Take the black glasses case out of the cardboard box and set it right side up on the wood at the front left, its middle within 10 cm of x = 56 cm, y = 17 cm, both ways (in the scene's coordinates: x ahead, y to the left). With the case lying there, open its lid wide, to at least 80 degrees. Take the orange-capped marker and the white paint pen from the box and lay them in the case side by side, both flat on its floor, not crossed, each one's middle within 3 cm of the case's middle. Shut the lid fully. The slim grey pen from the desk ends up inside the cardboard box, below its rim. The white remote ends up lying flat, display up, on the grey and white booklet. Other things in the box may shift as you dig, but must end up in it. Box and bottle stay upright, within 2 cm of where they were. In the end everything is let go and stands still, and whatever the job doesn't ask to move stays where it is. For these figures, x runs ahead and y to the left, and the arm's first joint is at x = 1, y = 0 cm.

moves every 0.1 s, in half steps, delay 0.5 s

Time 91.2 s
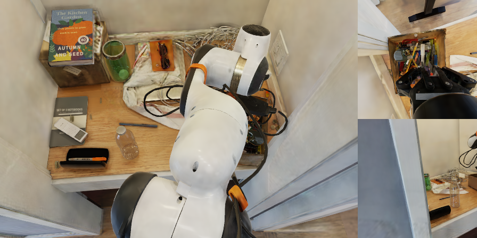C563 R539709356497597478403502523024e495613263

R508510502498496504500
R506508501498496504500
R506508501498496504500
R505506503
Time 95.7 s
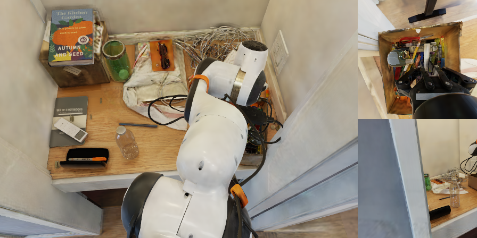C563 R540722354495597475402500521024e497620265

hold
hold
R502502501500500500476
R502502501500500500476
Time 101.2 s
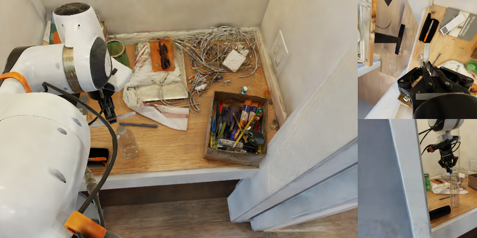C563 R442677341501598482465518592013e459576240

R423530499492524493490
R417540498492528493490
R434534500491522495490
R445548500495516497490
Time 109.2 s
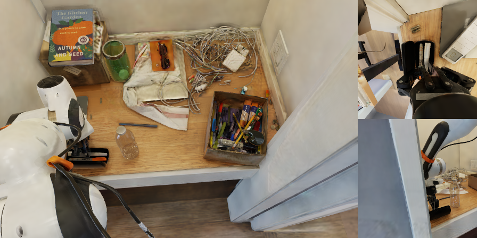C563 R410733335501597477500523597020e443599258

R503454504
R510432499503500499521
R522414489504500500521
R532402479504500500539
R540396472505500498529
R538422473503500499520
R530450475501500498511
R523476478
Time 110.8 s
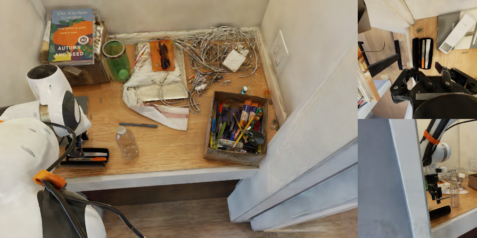C563 R413716333499598482500518598062e447587249

hold
hold
hold
hold
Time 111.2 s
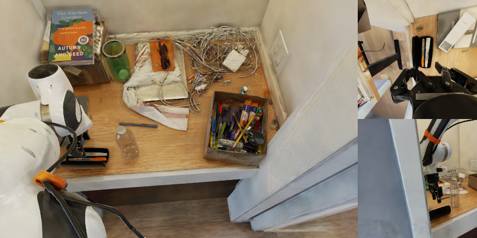C563 R414715334499599483500517599062e447586249

hold
hold
hold
R498502474497500501500
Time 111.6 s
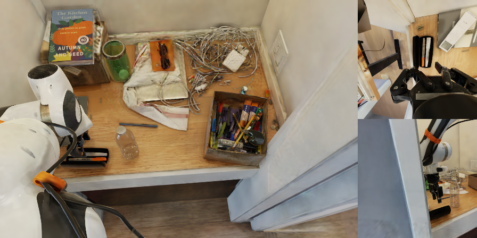C563 R415715333500598482500518598062e447586248

R499504444494502499500
R497520435493502501500
R495532434
R492546457
R487556482
R486546508
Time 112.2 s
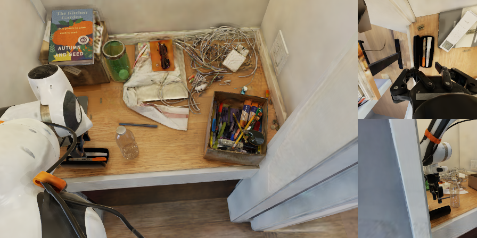C563 R416716330500598480500520598062e447585248

R483536532
R481526547503504504500
R482518558503504504500
R486514567511504504500
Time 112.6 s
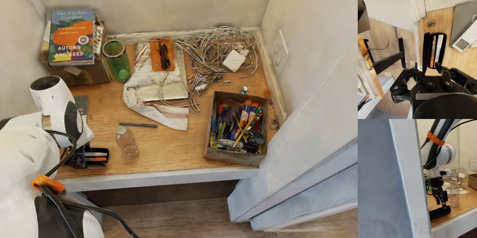C563 R417721323502597477499523597062e447585247

R488512568519502503500
R490510572528502504500
R491510575533502502500
R492516573538502501500
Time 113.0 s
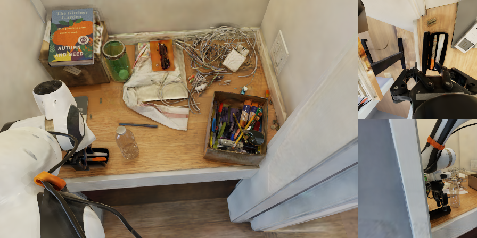C563 R416723326501598478499522598062e447586249

R495522568539502499500
R494508553530502498500
R494494545523502499500
R494462536510504499500
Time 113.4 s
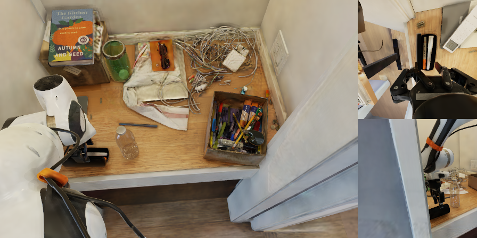C563 R415722336499600491499509600062e446588250

R495436527500504500500
R496442520
R495458513
R494482506
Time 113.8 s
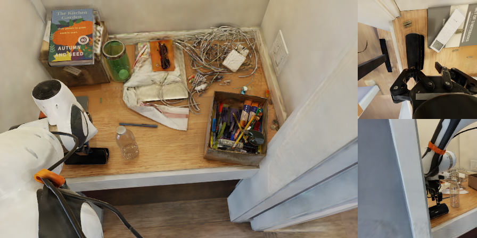C563 R415722343499600504499496600062e445587249

R496500503
R496506503
R495504504
R495504504
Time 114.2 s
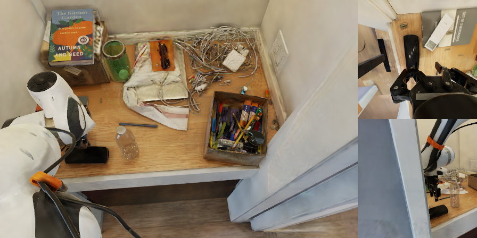C563 R415715346500600504499496600062e446586248

R495504504
R494504506
R495504504
R495502504
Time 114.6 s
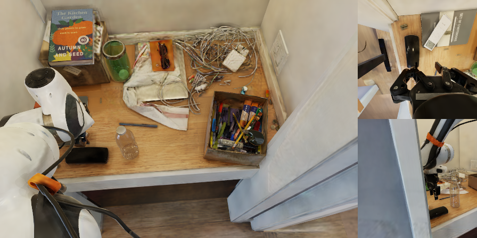C563 R415714346500600503499497600062e446586248

hold
hold
hold
hold
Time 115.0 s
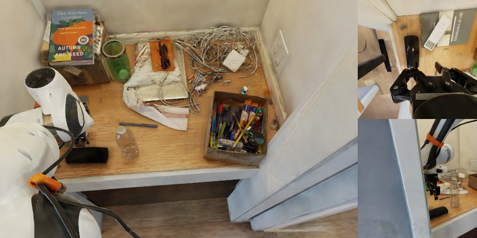C563 R415715346500600503500497600062e446586248

hold
R523502517496502500490
R545504538493504501490
R541504538493504501494
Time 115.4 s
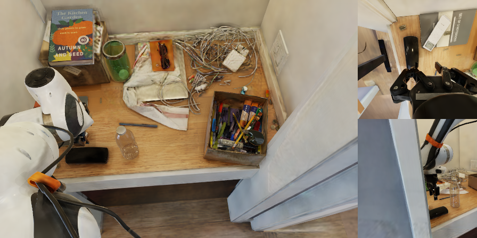C563 R414715346500600503501497600062e445587248

R552508551493502501486
R556512556492502502486
R563514564490502501488
R548512554492500502500
R552520556492500502485
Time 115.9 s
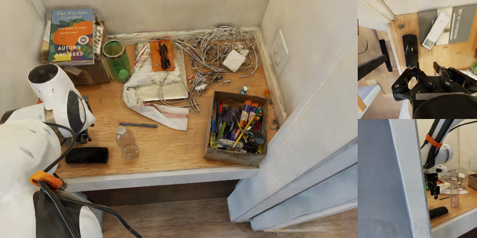C563 R420714350500600500504500600051e446589251

R548524554492502502485
R549526552492502502486
R546526550494500503495
R532520538495500504500
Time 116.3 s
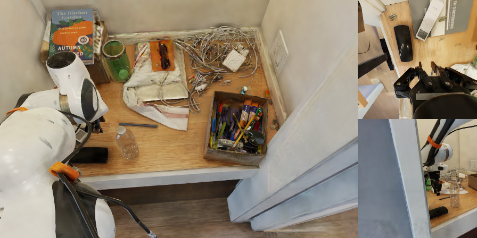C563 R428715356501600496507504600038e448593255

R523524529
R517526519
R515526515
R514526512
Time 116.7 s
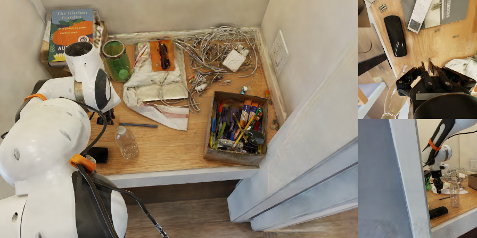C563 R436718363500600492510508599023e451600261

R517522511
R517520511
R517518511
R516518513
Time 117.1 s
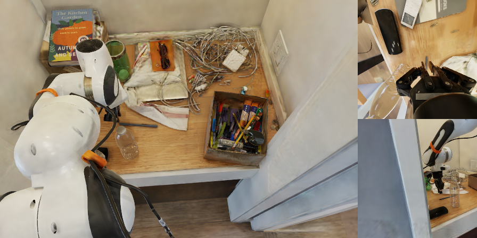C563 R438721365500600491511509599023e452604263

R512514511
R510510510
R508506511
R506504510
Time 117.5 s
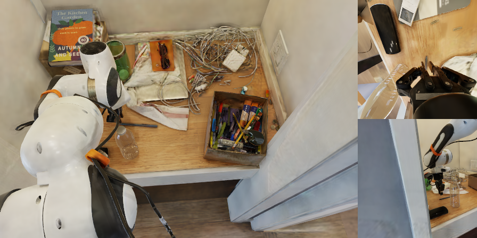C563 R439725365500599490511510599023e452606265

R506504510
R507504508
R503504506
R500504504
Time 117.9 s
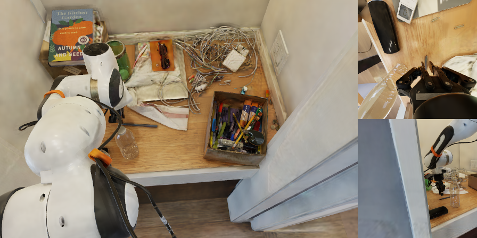C563 R440726365500599490510510599023e452607265

R495502502
R493500501
R496500500
hold
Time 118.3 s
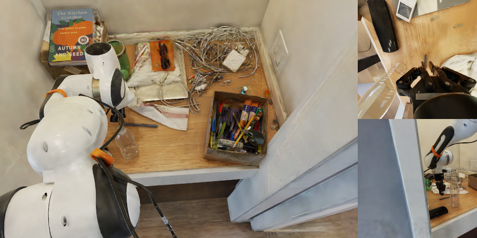C563 R441726366499600490509510599023e453608265

hold
hold
hold
hold
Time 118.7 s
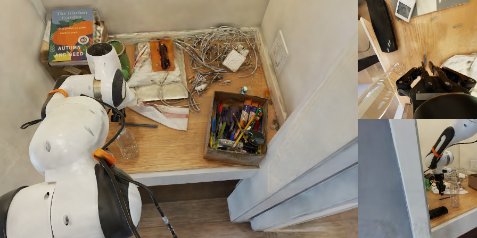C563 R440726367499600491509509599023e453608266

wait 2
R503514499
R506526501
R506526501
R504530500
R502528501
R500526500
R499522502
R499518502
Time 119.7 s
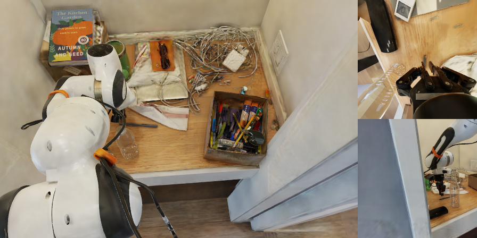C563 R441728367499600491509509599023e453609266

R499516502
R499518502
R499518502
R499512502
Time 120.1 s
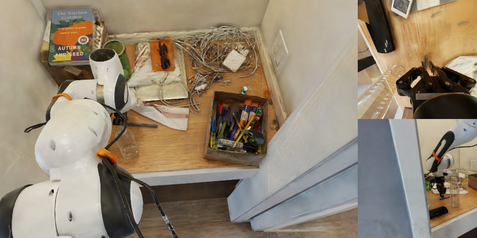C563 R442732366499600491509509599023e453610267

R500508504
R500504504
R500500504
hold
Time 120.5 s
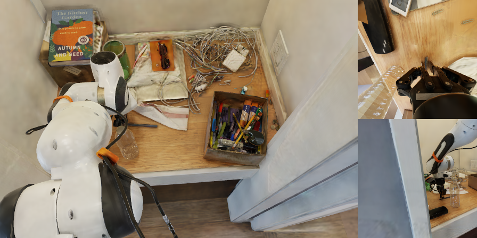C563 R441735366499600491509509599023e453612267

hold
hold
hold
hold
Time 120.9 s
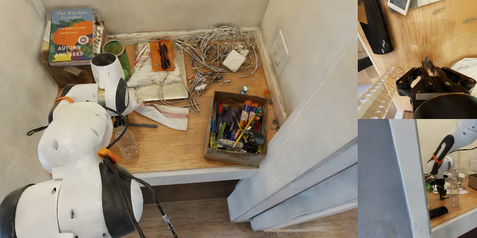C563 R442735366499600491509509599023e453612268

hold
hold
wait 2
R501500498500500500478
R501500498500500500478
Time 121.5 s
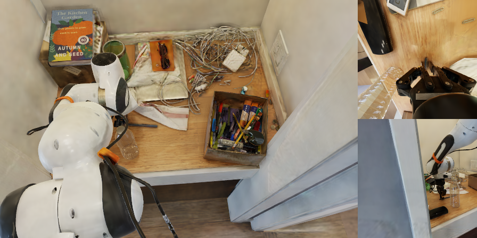C563 R441736367499600491509509599023e453613268

R501500498500500500481
R501500498498500499491
R499500497498500499493
R499500497498500499493
R499500497498500499493
hold
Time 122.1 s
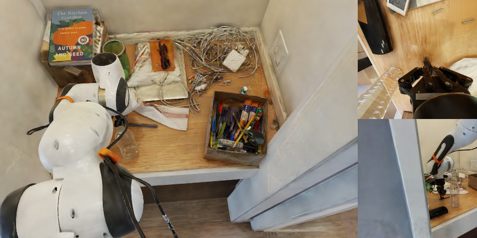C563 R441736367499600491509509599007e453613268

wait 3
R499468502
R500438504
R503392506
R507356504
R524352497501494498493
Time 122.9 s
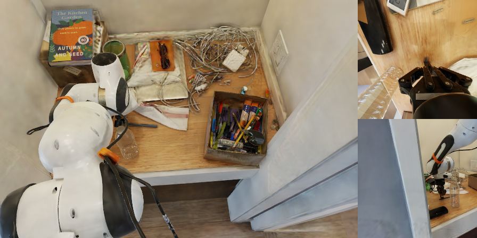C563 R441736366499600490509510599007e453612268

R543362492503488499493
R569394483504472497493
R587424475504458497493
R600446468502452496493
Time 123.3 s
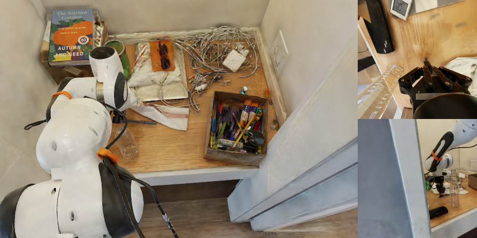C563 R440726368498599490509510599007e454609266

R604456464502450496493
R580466466502462496493
R577466467504460497493
R576464469505456498493
